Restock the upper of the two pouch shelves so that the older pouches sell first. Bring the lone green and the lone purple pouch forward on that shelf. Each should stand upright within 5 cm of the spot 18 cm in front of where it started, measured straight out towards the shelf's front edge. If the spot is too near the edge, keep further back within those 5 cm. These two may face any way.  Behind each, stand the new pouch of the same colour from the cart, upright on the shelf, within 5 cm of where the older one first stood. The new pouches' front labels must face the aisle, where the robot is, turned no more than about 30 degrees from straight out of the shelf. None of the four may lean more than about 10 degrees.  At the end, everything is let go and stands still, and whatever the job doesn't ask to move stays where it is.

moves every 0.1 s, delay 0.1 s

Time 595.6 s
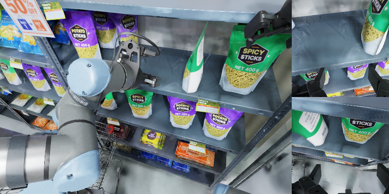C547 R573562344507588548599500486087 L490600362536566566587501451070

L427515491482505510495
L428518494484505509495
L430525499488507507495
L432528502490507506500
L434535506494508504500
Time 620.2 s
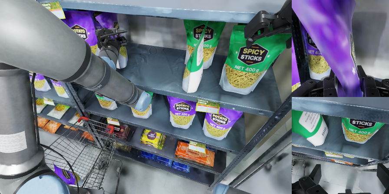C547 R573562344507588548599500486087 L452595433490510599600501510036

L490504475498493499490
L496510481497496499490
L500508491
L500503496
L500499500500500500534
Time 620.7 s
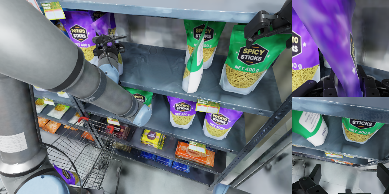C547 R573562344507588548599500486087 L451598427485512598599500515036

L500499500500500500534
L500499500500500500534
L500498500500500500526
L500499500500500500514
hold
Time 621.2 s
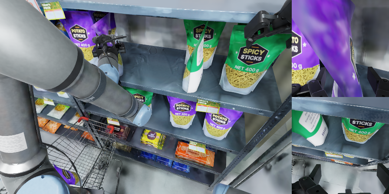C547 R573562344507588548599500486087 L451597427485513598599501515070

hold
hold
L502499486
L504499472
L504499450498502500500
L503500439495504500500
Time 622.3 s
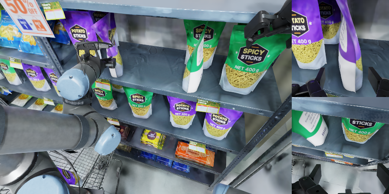C547 R573562344507588548599500486087 L444602397505543590599507491070

L469517469473520505500
L467520470474520506500
L464522470475521506500
L460529472478523508495
L457533473479525509495
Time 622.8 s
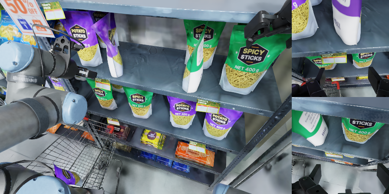C547 R573562344507588548599500486087 L428611383524576560590506456070

L454542476483526510500
L452545478485527510500
L450551482491527510500
L450551486493527510500
L451554487496527509500
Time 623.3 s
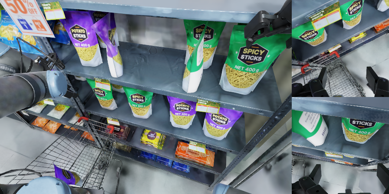C547 R573562344507588548599500486087 L404635373529591529559507419065

L451554488496527509500
L451555487496526509500
L450554488496526510500
L450554488496526510500
L451554488496527509500
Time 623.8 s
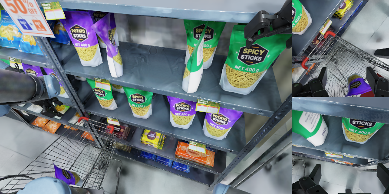C547 R573562344507588548599500486087 L381660368523597511519507402065

L453555487497526508500
L453557486497526508500
L455558485498525507500
L457559486498524506500
L460560484499524505500
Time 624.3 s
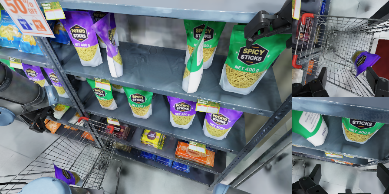C547 R573562344507588548599500486087 L363683362515599501482504402065

L461561484500523504500
L463562482501523503500
L465563482501522502500
L468564481501522501500
L470565481501521500500
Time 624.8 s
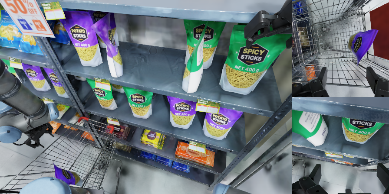C547 R573562344507588548599500486087 L346711355510599497448503415065

L471565480502521499500
L472566480502520499500
L472565480502520499500
L473564480502520499500
L478550484501516500500
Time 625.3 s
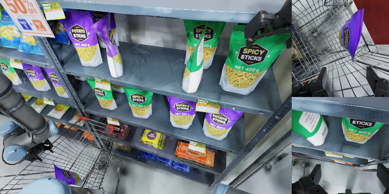C547 R573562344507588548599500486087 L332743345511599497422507438065

L484538487501512500500
L492519494500506500500
L497509496
hold
hold
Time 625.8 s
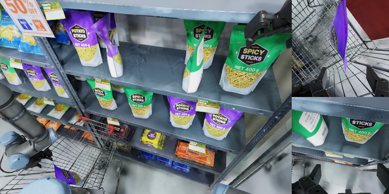C547 R573562344507588548599500486087 L329750343510599497417507444065

hold
L502514499500499500500
L504528499
L506544500500499499500
L507548500501499499500
L506547500
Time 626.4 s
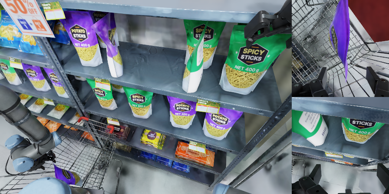C547 R573562344507588548599500486087 L331765343511599498418508443065

L505542499
L504536500500500500460
L504533499500500500460
L503519500500500500460
L501508500500500500460
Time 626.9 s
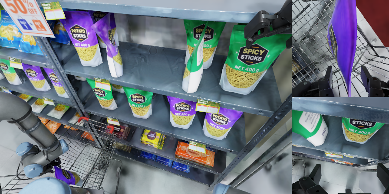C547 R573562344507588548599500486087 L332779342511599498418508443033

L500500500500500500467
L500500500500500500476
L500500500500500500480
L500500500500500500482
L500500500500500500483
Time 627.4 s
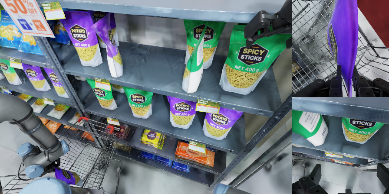C547 R573562344507588548599500486087 L332779342511599498418508443018

L500500500500500500483
L500488500496500497490
L501477500492500494490
L509474504491510496490
L517482507494521499490
L526491509498529502490
L527495509500530502490
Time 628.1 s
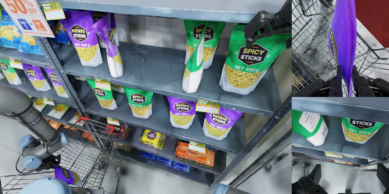C547 R573562344507588548599500486087 L338771344513598485408506460017

L527497510501530503490
L526498510501530503490
L520503508501523503490
L515509506501516502490
L507516501500507501490
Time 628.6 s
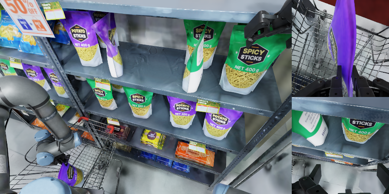C547 R573562344507588548599500486087 L349773348502599484400502501017

L504519500500503500490
L500513500
L500506500
L500500500500500500520
L500500500500500500520
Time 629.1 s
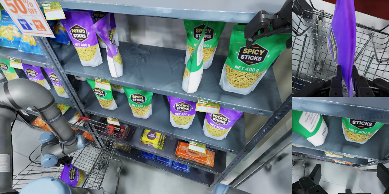C547 R573562344507588548599500486087 L349777348502599484400502502017

L500500500500500500520
L500500500500500500511
L500492504494500500529
L500484509488500500529
L499474516481501501527
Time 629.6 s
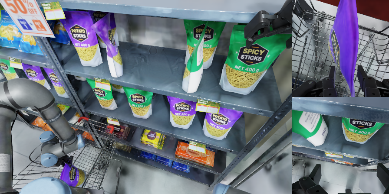C547 R573562344507588548599500486087 L349774348502597477400503502050

L499471518479501501515
L499473517481501501500
L499477514484500501500
L499487508491500501500
L499493504497500501500
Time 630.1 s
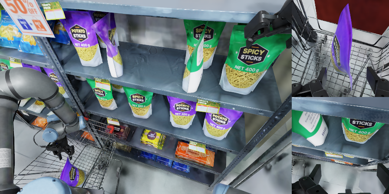C547 R573562344507588548599500486087 L349764355501587451400502502066

hold
hold
hold
hold
L499509495497500500500
L498519490494501499500
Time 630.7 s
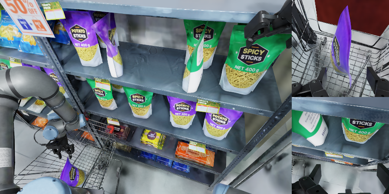C547 R573562344507588548599500486087 L349764354500587451400502502066

L498529484495501499500
L499531481
L500529481499500500460
L501526484499500500460
L501515490499500500460
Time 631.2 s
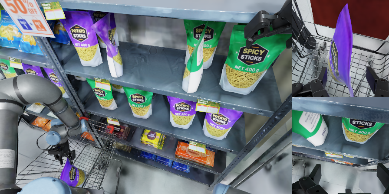C547 R573562344507588548599500486087 L348776347500585447400503503049

L500507495500500500460
L500501499500500500467
L500501499500500500476
L500501499500500500481
L500501499500500500483
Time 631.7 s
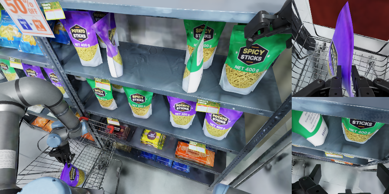C547 R573562344507588548599500486087 L348778346500585447400503503017

L500501499500500500483
L500501499500500500483
L501486499
L501471499501500500490
L500446500503500500490
L499433503505500500490
L501424503504497500490
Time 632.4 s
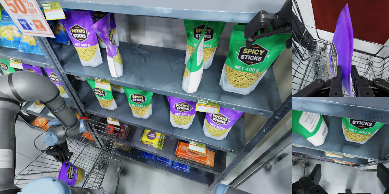C547 R573562344507588548599500486087 L349762346500586449400502503017

L503424504504495500490
L508424503502490500490
L510424503502487501490
L514425504501482501490
L516425505501479501490
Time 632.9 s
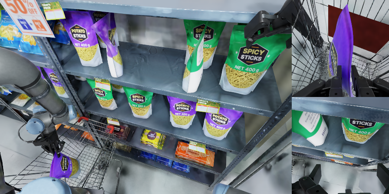C547 R573562344507588548599500486087 L352728347507588453401502487017

L518425505501477500490
L519425505500476500490
L519425505500476500490
L519426505500476501490
L519426505500476501490
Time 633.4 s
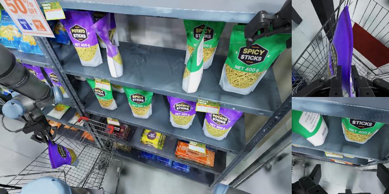C547 R573562344507588548599500486087 L361695349524588459412501452017

L520426505500476501490
L522426505500475500490
L523427505500475500490
L527428504500474500490
L530429505500474500490
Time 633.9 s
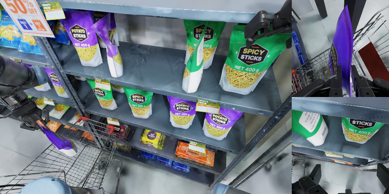C547 R573562344507588548599500486087 L371662351537588470438500422017

L534431505500474500490
L538433504500474499490
L542436503500474499490
L545437503501473499490
L548440502500473499490
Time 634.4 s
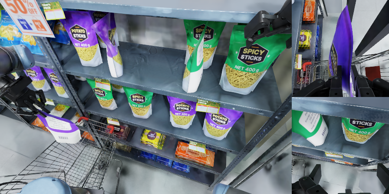C547 R573562344507588548599500486087 L388632353547588488475500403017

L551442502500473498490
L554446502500473498490
L556448502501473498490
L556450501501473498490
L556451501501474498490
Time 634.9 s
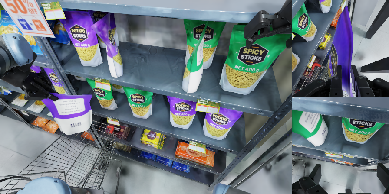C547 R573562344507588548599500486087 L412607354549586510518501402017

L553453501501475498490
L551455501501477498490
L549458501501477498490
L549461500501478498490
L548465500502478497490
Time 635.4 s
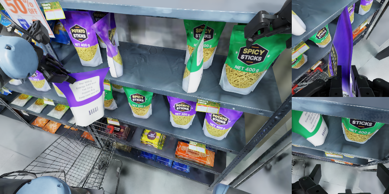C547 R573562344507588548599500486087 L436588354544585529554501416017

L548469500503479497490
L549476500504479496490
L551480500505480496490
L552487499506481494490
L552490499507481494490
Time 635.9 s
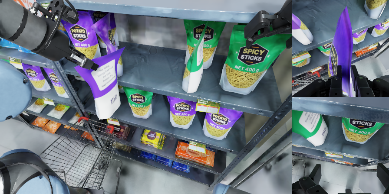C547 R573562344507588548599500486087 L458577354537580547578502437017

L552496499508481494490
L553498499509481494490
L546500499508484494490
L539500499507486495490
L521500500504492498490
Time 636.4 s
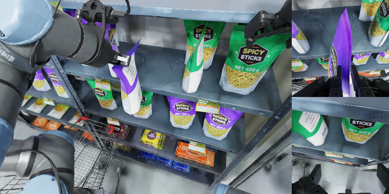C547 R573562344507588548599500486087 L480576354528570566592500461017

L510500499502497499490
hold
hold
hold
hold
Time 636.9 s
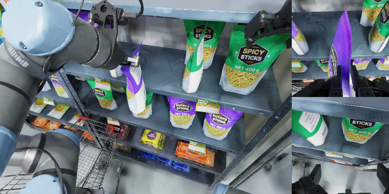C547 R573562344507588548599500486087 L483576354526569568593500464017

hold
hold
hold
hold
hold
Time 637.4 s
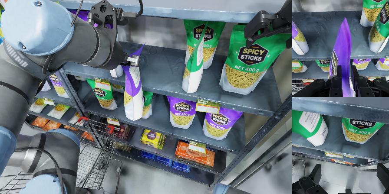C547 R573562344507588548599500486087 L483576354527569568593500464017

hold
hold
L504500512503500499490
L508499524506501498490
L512500538510502497490
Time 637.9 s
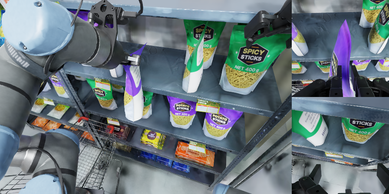C547 R573562344507588548599500486087 L484576358528566570593500463017

L514499542511502496490
L515500547512502496490
L515499548511502496490
L515500549509502497490
L516501548508501498490
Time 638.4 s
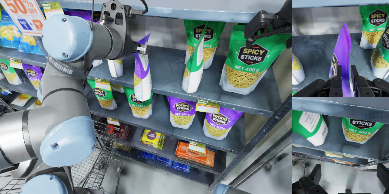C547 R573562344507588548599500486087 L491575378535551579592500460017

L516500547506500498490
L516501547505500498490
L513499540503500498490
L511500533
L506499518
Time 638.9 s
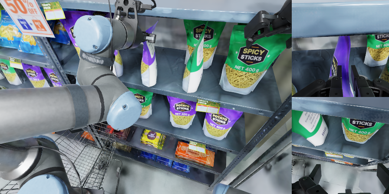C547 R573562344507588548599500486087 L497576397536544582591501459017

L502500509
hold
hold
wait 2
L502507504504500499490
L503513507507500497490
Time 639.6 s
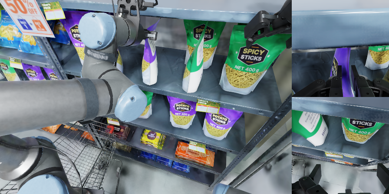C547 R573562344507588548599500486087 L498577400537542583591501459017

L504520509509500496490
L504519508509500496490
L502513505506500498490
L500507502
L499502500499500501540
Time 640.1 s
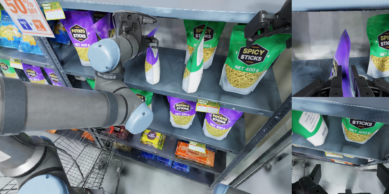C547 R573562344507588548599500486087 L499582403538532587591501459016

L499502500499500501540
L495498487503500499540
L490492474507500497540
L489508463508492497540
L491526462505483498536
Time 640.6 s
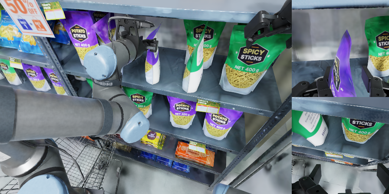C547 R573562344507588548599500486087 L496581395537526589592501461063

L497537470502480498524
L499533481500483499512
L501520493500491500500
L501509497500496501500
hold
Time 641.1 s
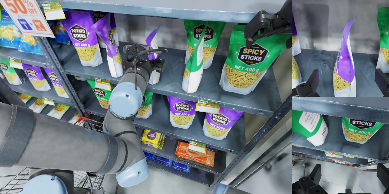C547 R573562344507588548599500486087 L496593387517523596598500483087

hold
hold
hold
L502504510502501499500
L505508520505502499500
L507512530506503499500
